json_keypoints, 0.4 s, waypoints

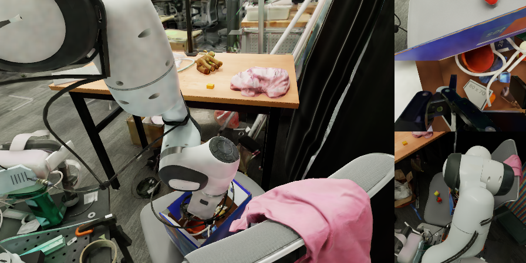R 459 146 -213, -15 27 -95, 98 16 -11, 68. Camera 370 -303 424, 19 80 -57, 96 -28 -7
{"arm": {"points": [477.0, 113.6, -99.1, 415.9, 139.1, -208.4, 501.8, 153.2, -218.0]}}

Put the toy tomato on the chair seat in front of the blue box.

{"arm": {"points": [467.7, 134.8, -199.0, 408.5, 171.0, -306.2, 494.7, 184.2, -313.7]}}
